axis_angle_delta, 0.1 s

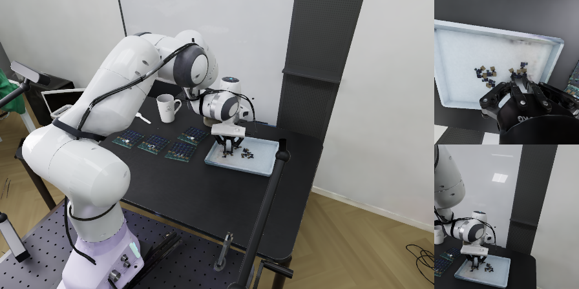R 657 -88 18, -1 0 -100, -21 98 0, 26. Camera -285 -437 862, 71 31 -63, 39 -92 -1

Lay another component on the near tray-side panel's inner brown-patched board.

position: 0.1 -0.1 -0.2; rotation: -0.02 -0.39 -0.92 0.3; gripper: 2.7
